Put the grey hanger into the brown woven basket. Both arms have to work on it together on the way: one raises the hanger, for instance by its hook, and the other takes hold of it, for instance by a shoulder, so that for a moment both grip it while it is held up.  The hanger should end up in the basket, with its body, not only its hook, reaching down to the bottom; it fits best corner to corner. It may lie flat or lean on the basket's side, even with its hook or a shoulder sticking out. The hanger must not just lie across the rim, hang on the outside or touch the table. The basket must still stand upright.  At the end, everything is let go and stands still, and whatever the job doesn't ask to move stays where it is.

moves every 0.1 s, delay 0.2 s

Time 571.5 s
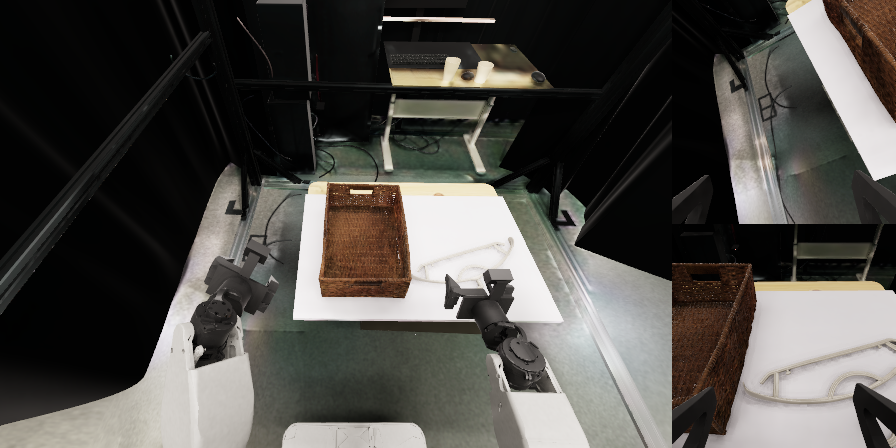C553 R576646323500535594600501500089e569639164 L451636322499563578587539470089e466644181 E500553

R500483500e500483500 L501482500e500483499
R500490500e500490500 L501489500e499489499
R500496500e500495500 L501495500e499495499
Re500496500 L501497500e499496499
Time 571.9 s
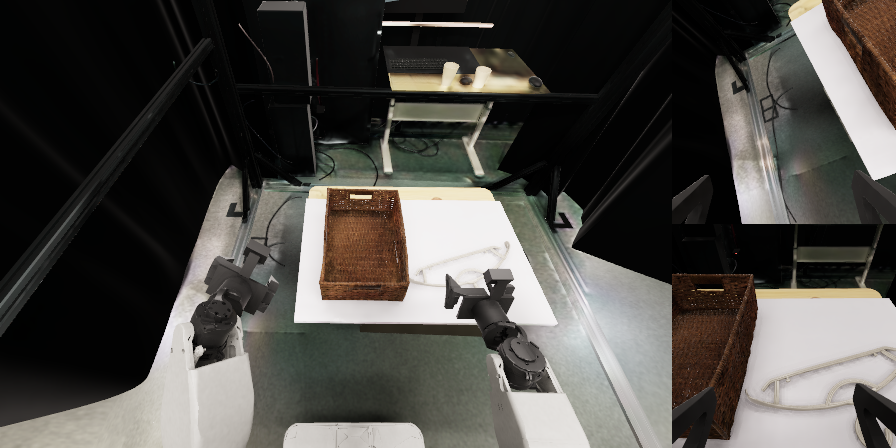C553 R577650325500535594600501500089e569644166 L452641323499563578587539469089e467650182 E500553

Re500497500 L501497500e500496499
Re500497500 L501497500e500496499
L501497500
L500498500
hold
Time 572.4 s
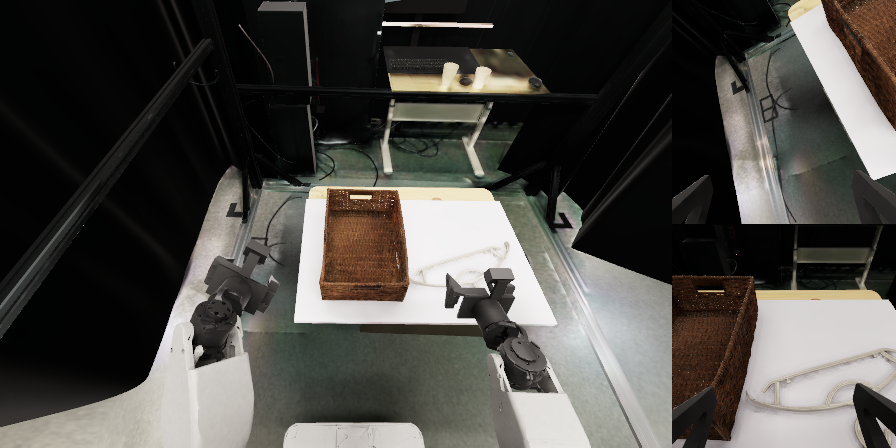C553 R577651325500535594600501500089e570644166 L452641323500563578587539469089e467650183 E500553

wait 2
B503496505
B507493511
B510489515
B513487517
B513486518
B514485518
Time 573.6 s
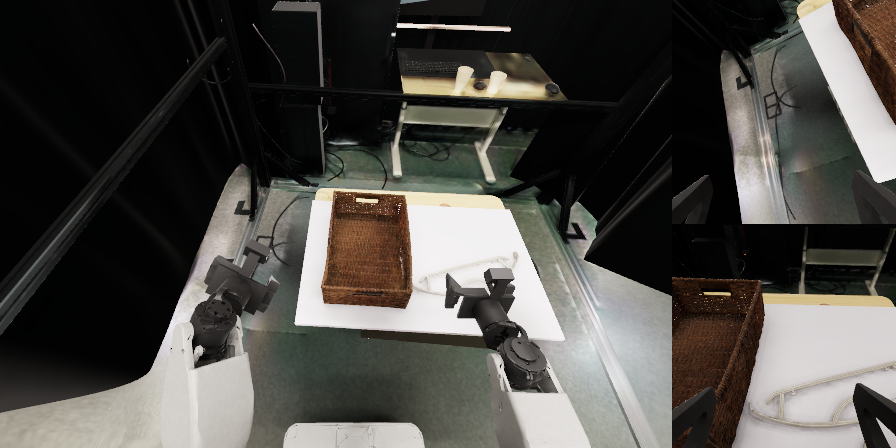C553 R577649329497535594600501503089e574642170 L452639324497563578588539472089e470648184 E500553

B513486518
B513486518
B514486518
B514485518
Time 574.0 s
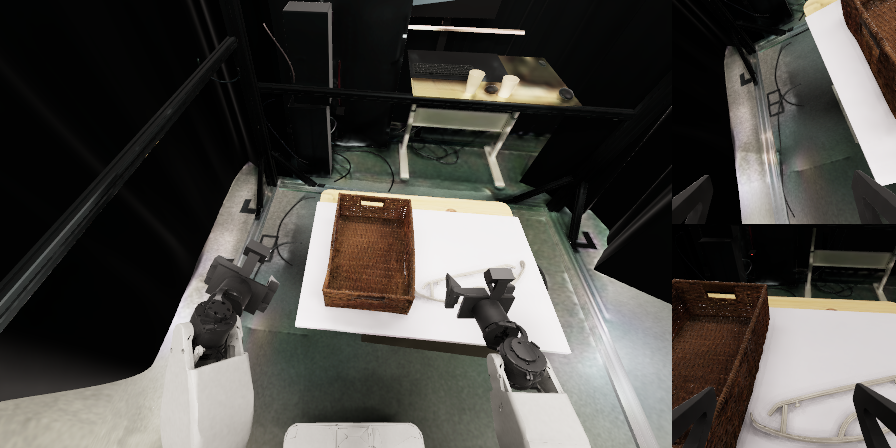C554 R577652320499535594600501501089e571645161 L452642317499563578587539470089e468651177 E500553

B514485518
B514485518
B513485518
B513485518
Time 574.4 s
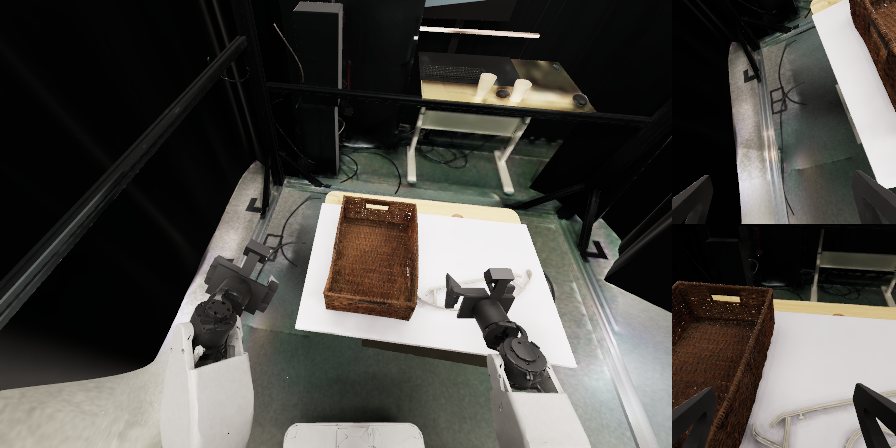C553 R577648327499535594600501501089e570641168 L452638325499563578587539470089e468647184 E500553

B513485518
B513485518
B514486518
B514486518
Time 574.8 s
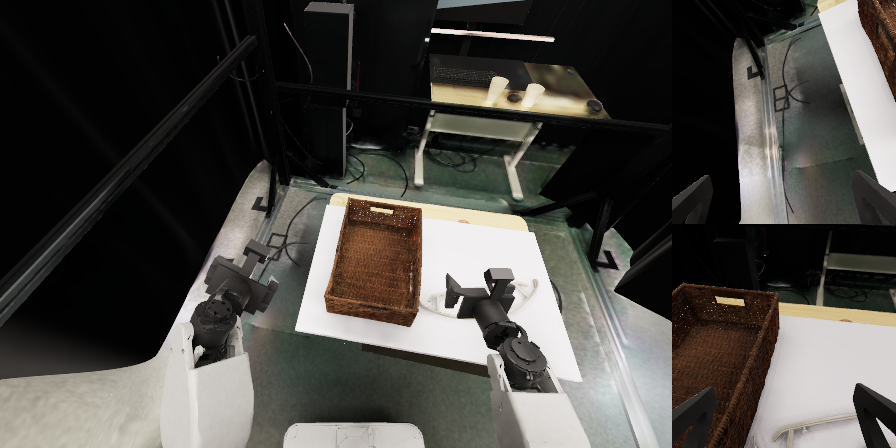C552 R579648326499535594600501501089e573641167 L454638323499563578587539470089e470647183 E500553

B514486518
B513485518
B513485518
B513485518
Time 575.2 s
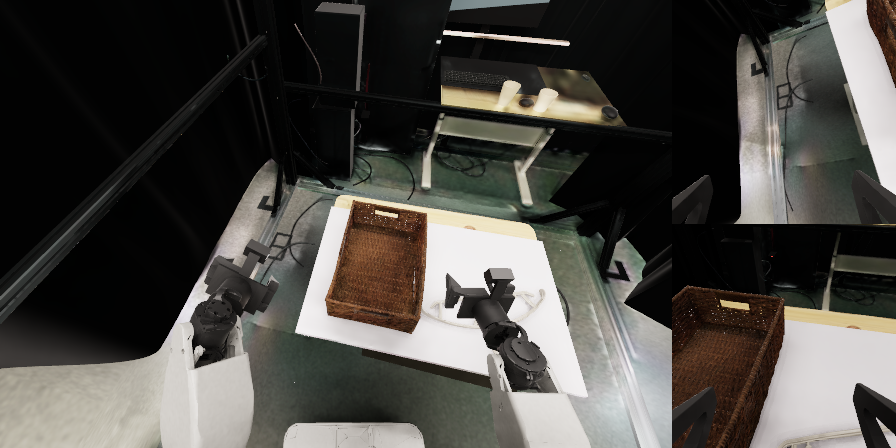C553 R574650328498535594600501502089e570643168 L449640324498563578588539471089e467649184 E500553

B514485518
B514485518
B514485518
B513485518
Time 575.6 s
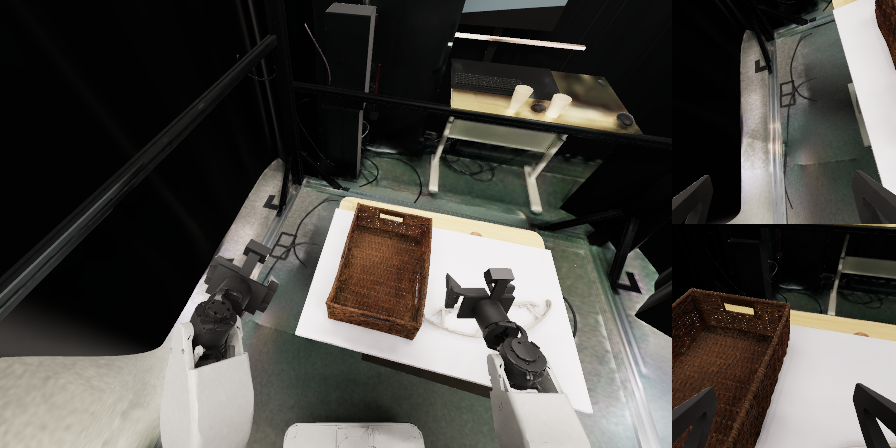C553 R578648327498535594600501502089e574641167 L453638322498563578588539471089e471647182 E500553

B513485518
B513485518
B513485518
B513485518
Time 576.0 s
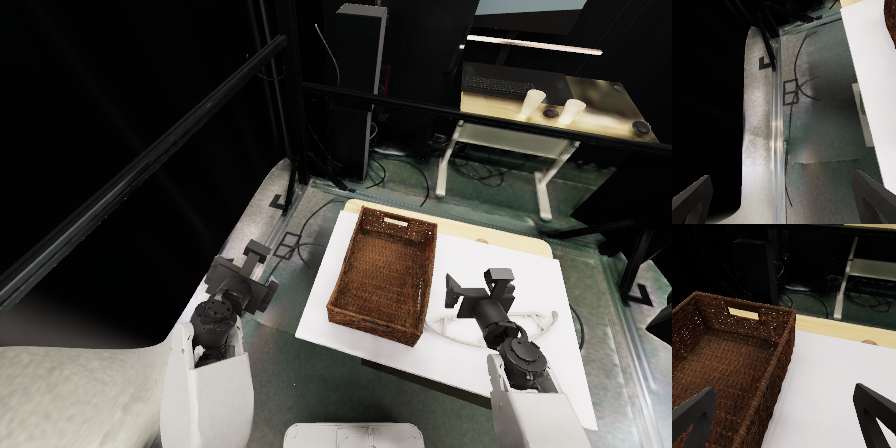C553 R571650326499535594600501501089e566644167 L446641323499563578587539470089e463650183 E500553

B513485518
B510489513
B507493508
B504496503
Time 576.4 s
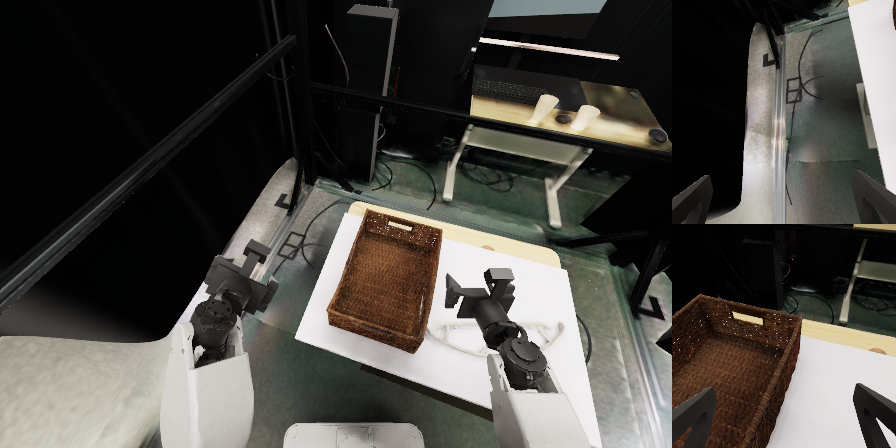C552 R580647330498535594600501502089e575641170 L455638326498563578588539471089e472647186 E500553

hold
hold
hold
hold
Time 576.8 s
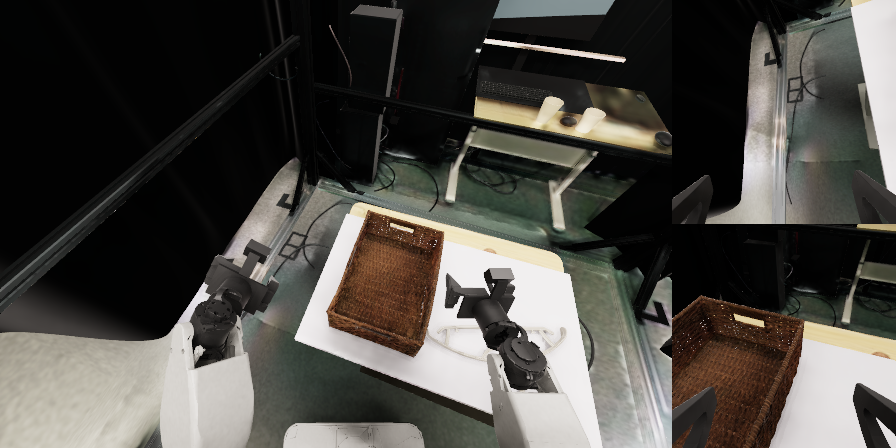C552 R580647329498535594600501501089e575641170 L455638326499563578587539470089e471647186 E500553

R503501499499498499460
R505503498499496498460
R513506494497491496471
R520510492496486494492
R525512490495484492500
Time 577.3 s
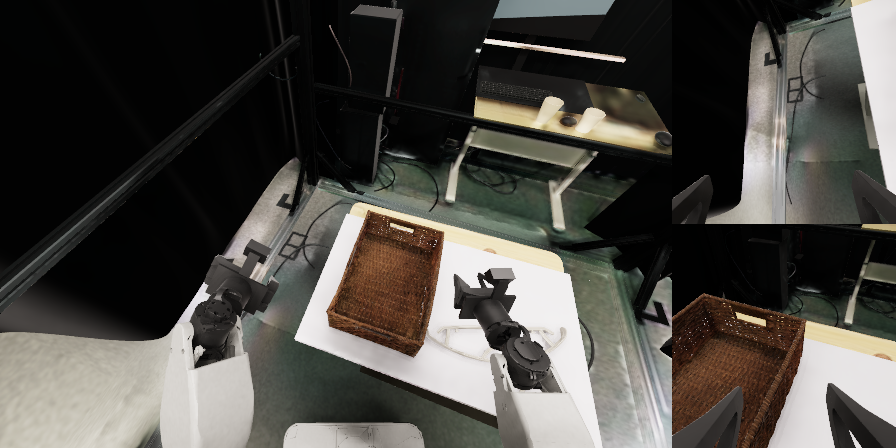C552 R581648329493536593600500508044e581640170 L455638326499563578587539470089e471647185 E500553

R518510492496488493500
R516509492497488494500
R512507494497490496500
R516510492496488494500
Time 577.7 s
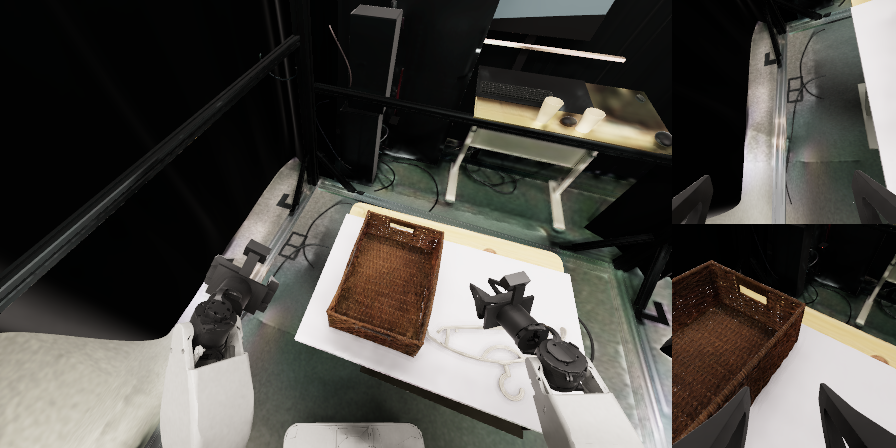C552 R589652326479542589596492526045e599636169 L455638326499563578587539470089e471647186 E500553

R516507494497491495500
R518509492496488494500
R513507493497490496500
R517510491496487494500
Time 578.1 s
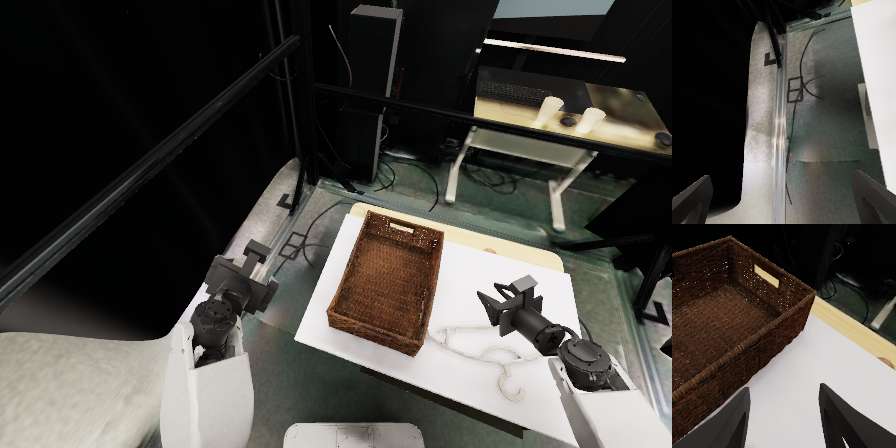C552 R594656323470547583591487540045e613631169 L455638326499563578587539470089e471647186 E500553

R516506494497491495500
R520511491496486493500
R525513489495481492500
R531518486493478490500e556464515
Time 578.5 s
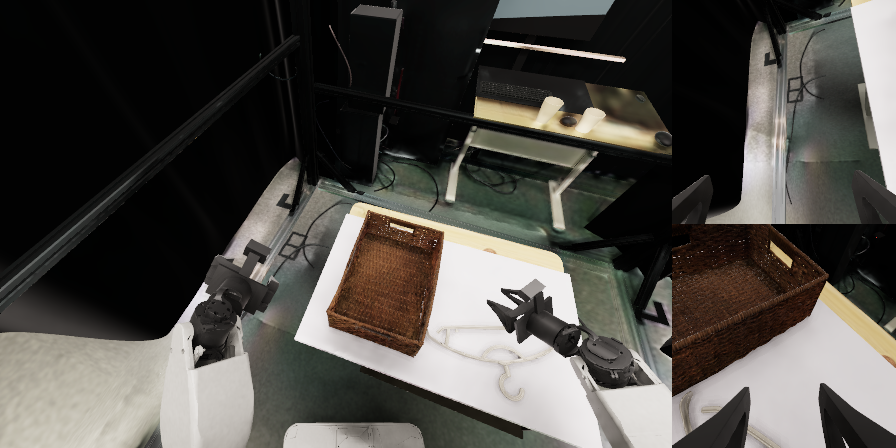C552 R600659321461553575582483555045e627625171 L455638326499563578587539470089e471647186 E500553

R538517487493478488500e555462519
R536517486493476488500e551462522
R536518485493476488500e546464524
R538517486493476488500e542465526
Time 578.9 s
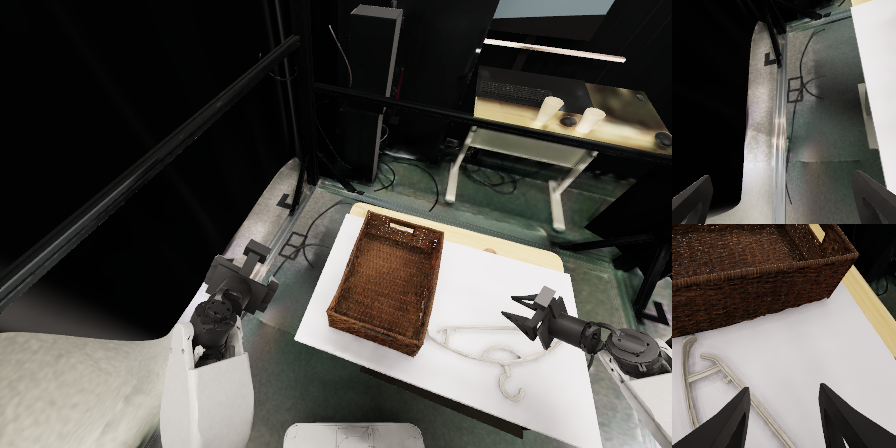C552 R610666315448563557561480577045e643614177 L455638326499563578587539470089e471647186 E500553

R537517487493477489500e537467528
R535516488493478489500
R533515489494478489500
R533512491494479490500
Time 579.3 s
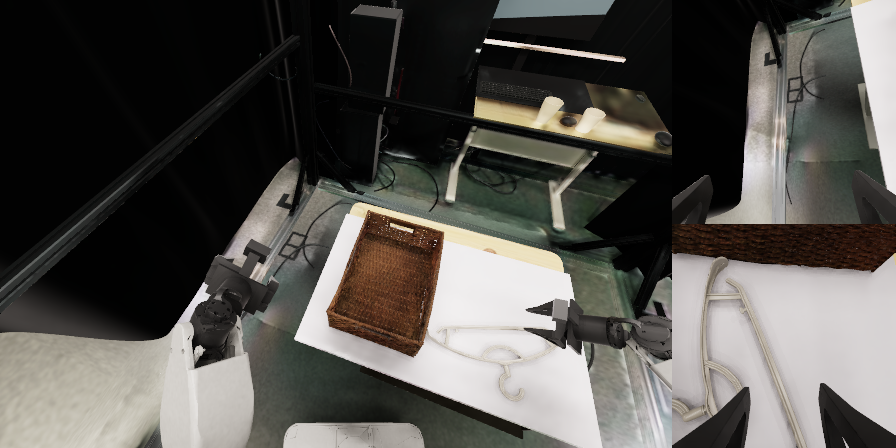C552 R624674308443576532530482594045e657602187 L455638326499563578587539470089e471647186 E500553

R533511491494479490500
R534511491495479490500
R534511492495479490500
R534511493495479490500
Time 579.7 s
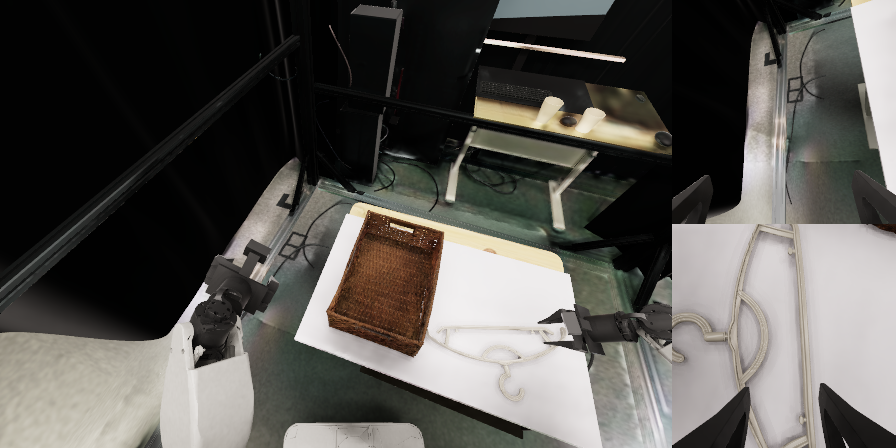C552 R637682302449586505493490599045e666594199 L455638326499563578587539470089e471647186 E500553

R530508495496482491500
R526505498497485493500
R517502500498490495500
R511501501499494497500
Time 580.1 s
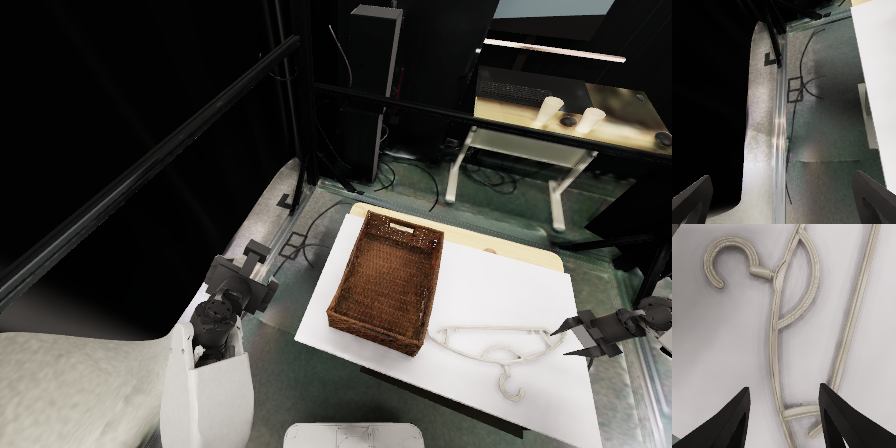C552 R646687299458590489470497595045e668591206 L455638326499563578587539470089e471647186 E500553

R506499501499497499500
R503499499
R501498500
hold
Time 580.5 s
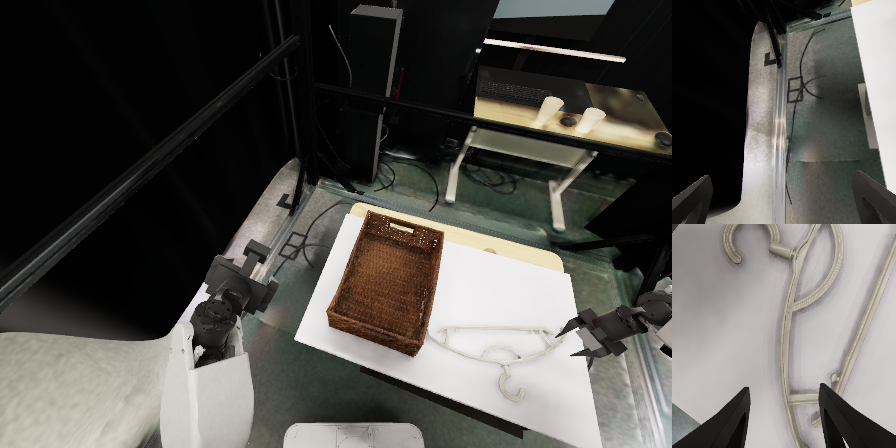C552 R649687299461591486465500594045e668591208 L455638326499563578587539470089e471647186 E500553

hold
R501498500
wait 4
R499509500
R498518500
R496527501
R492530500501500500500
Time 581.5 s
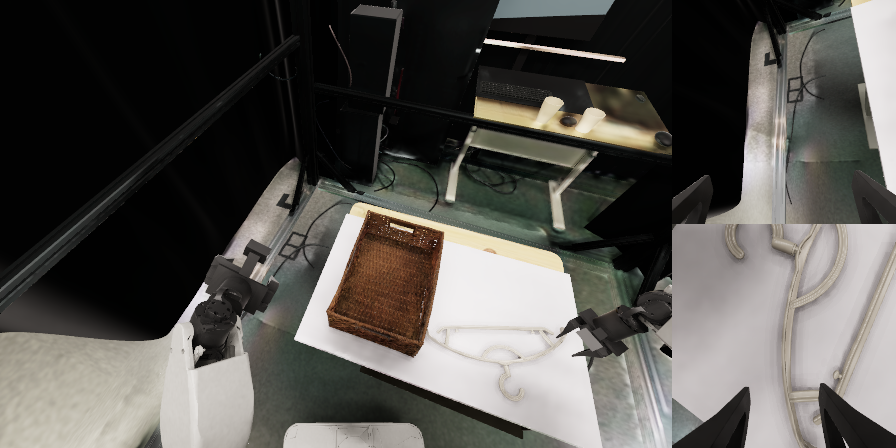C552 R650690298463592485464501593045e667593209 L455638326499563578587539470089e471647186 E500553

R493527501
R494519502
R496514503
R496512502
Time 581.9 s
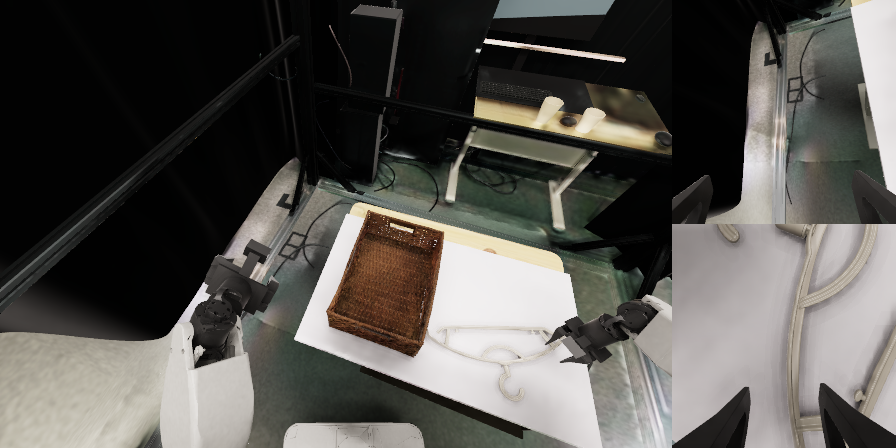C552 R648701297463592484464501593045e663600209 L455638326499563578587539470089e471647186 E500553

R496510502
R495509501
R496508501
R497507501
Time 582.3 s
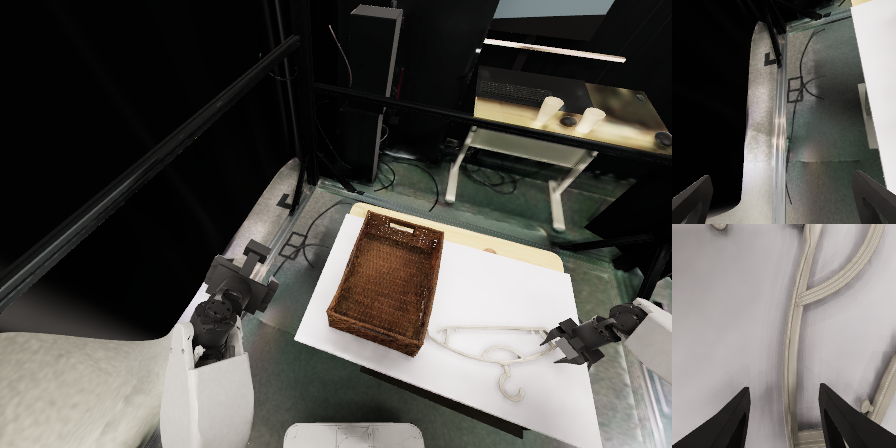C552 R648705297463592485464501593045e661604210 L455638326499563578587539470089e471647186 E500553

R497507501
R496507501
R496506501
R497503501
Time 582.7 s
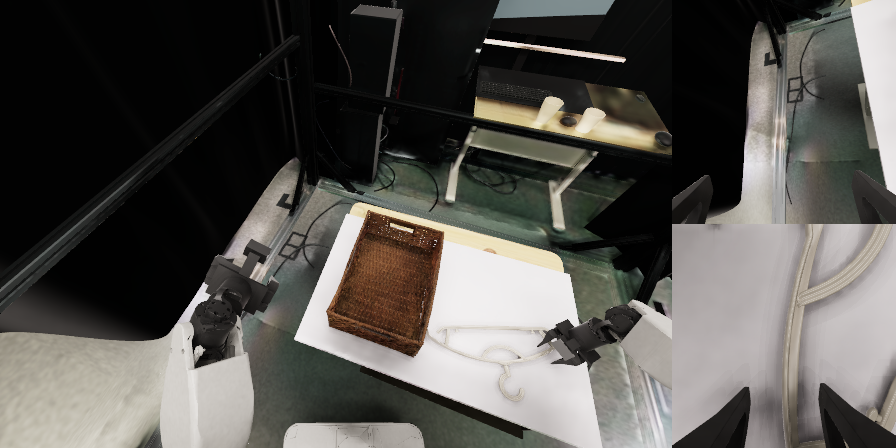C552 R648708297463592485464501593045e660605210 L455638326499563578587539470089e471647186 E500553

R497501501
R498500501
R498500501
hold
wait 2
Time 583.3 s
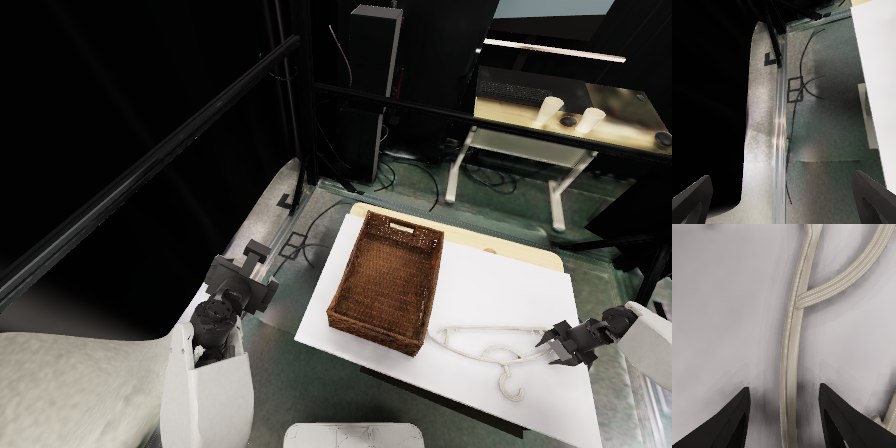C552 R647709298463592485464500593045e659606211 L455638326499563578587539470089e471647186 E500553

hold
hold
R500499500500500500460 L503499500500502502460
R500499500500500500460 L506498499501504503460
R500499500500500500470 L514498499502509507460e496497493
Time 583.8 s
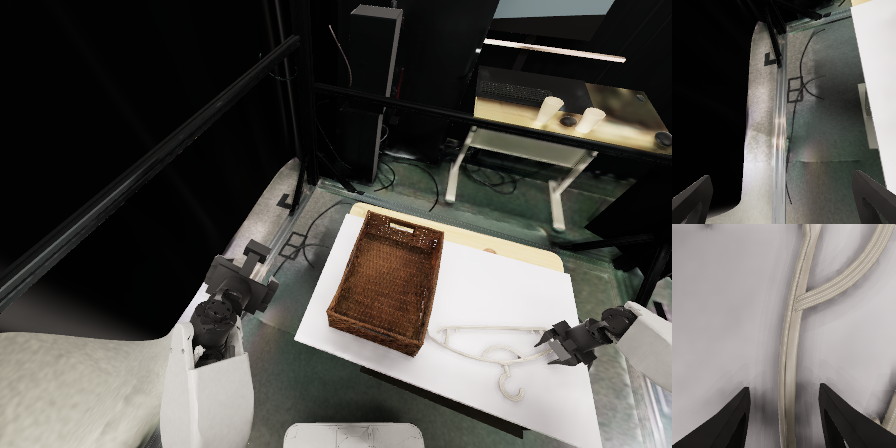C552 R647709298463592485464500593030e659606211 L455637326498563578587539470075e471647185 E500553

R500499500500500500490 L520498498502513510477e492497491
R500499500500500500490 L527499496502517512492
R500499500500500500490 L528498496503518515500
R500494500 L527499496504519516500
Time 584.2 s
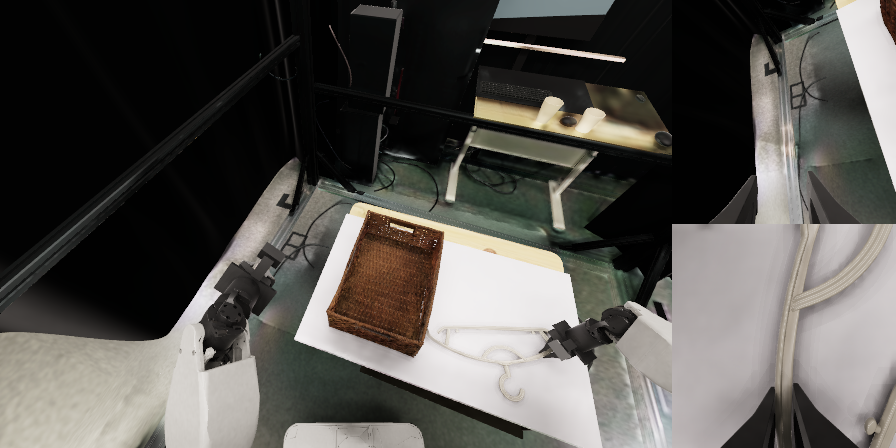C552 R647709298463592485464500593011e659606211 L463637326504560580575550458031e466646183 E500553

R500489499 L528499496504519516500e468496497
R501476499 L527499496503519516500e468496501
R502464500 L529498496503519515500
R505454500 L529498497504519516500
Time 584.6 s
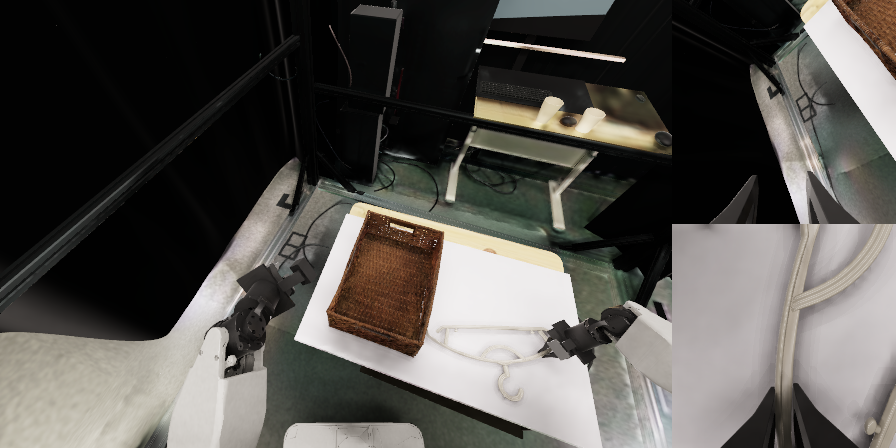C552 R645706298461591486464499593011e661603210 L475637325512558580548567444031e454645182 E500553

R505449499 L526497499504519516500
R504449496 L527497498504520516500
R504454494 L527496499504519516500
R502471493 L515497500502511510500
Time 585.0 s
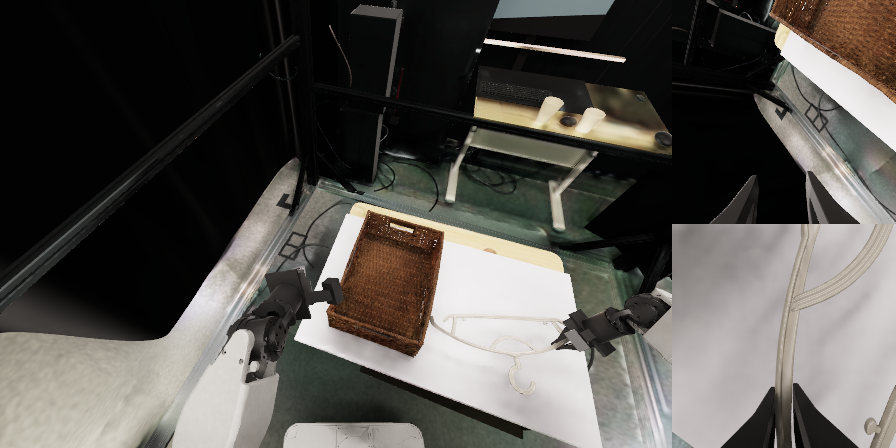C552 R646686299461591488465498594011e667592208 L488636323522558578516577438031e442644185 E500553

R498472497498497499490 L515497501503511509500
R493464501499496499490 L522497500504515513500
R487466510500493499490 L530500497503520516500
R490476513500491498490 L515496502503511509500
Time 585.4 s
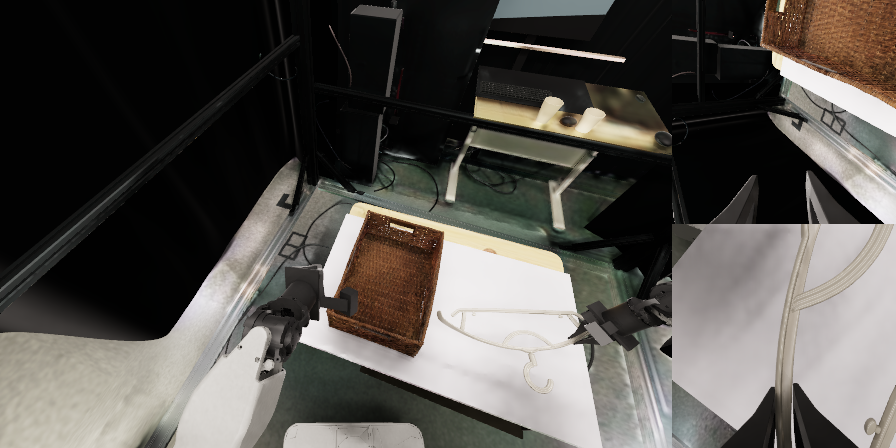C552 R645673299462592486463499593011e672581208 L497637322528560575490579440031e433644193 E500553

R488480517501491498490e503491518 L513494504504510509500
R487477521502492498490 L510498500502507507500
R489479520502492498490 L519500497501512509500
R484477530504488497490 L509497502502508506500
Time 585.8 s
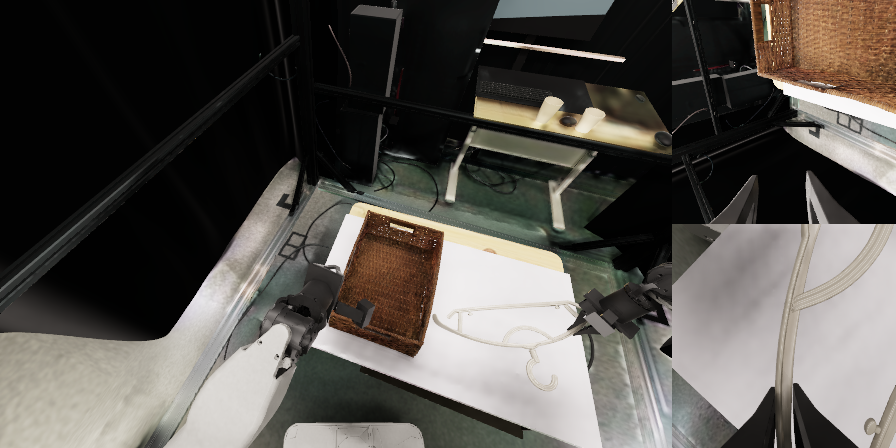C552 R641667303467592481453501588011e674577213 L505636321533562571470579446031e428643201 E500553

R473473542504482496490 L517497501503512509500
R458471551505475495490e477548544 L522497500504515513500
R445466562505469494490e470554560 L529499498504519516500
R433461575507463492490e463556577 L527493503505519515500
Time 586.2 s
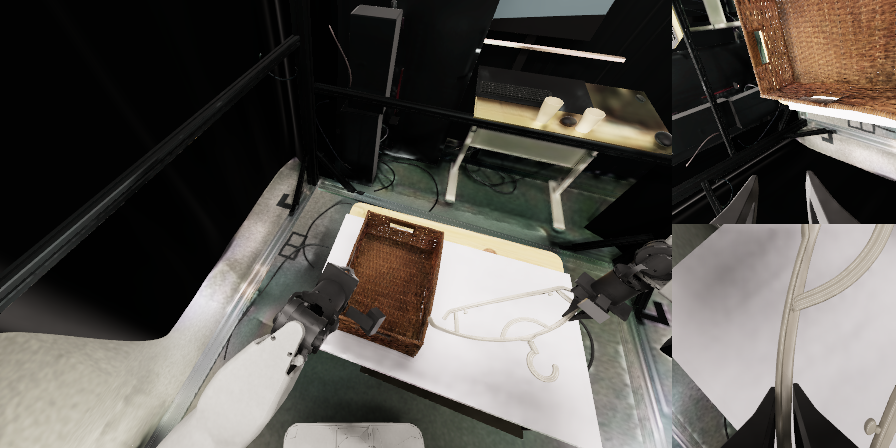C552 R637662309472594479443501582011e672581218 L513637320536565567450574455031e426643210 E500553

R422456586508457490490e456554594 L526494503505518515500
R410452596509452488490e454542612 L527494503505518515500
R398448606510446487490e453524630 L529495501504519515500
R393444612510444486490e452510641 L529495502504518515500
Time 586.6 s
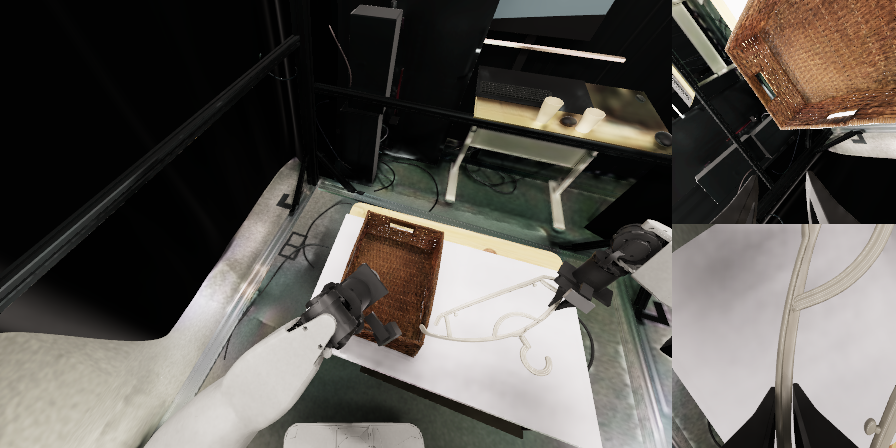C552 R630660315477594477432501573011e669589225 L524636319539570560425562476031e426642225 E500553

R389440618511441484490e450497650 L529493502505518514500
R393439615511442484490e453486649 L530493501505519514500
R397440612511444484490e453480646 L530494501505519514500
R406441606511447484490e458473638 L530494502505519514500
